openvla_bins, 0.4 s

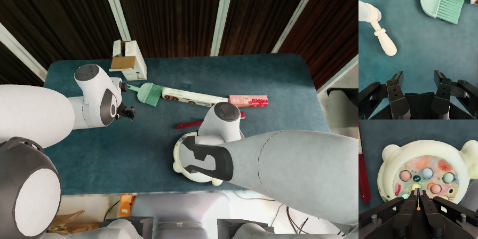R 88 124 814, -12 45 89, 27 87 -40, 1. L -242 -10 857, 5 38 92, 100 5 -8, 57. Camera 875, -2 -41 -91

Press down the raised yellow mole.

128 130 133 128 128 128 0 97 100 139 122 109 92 170
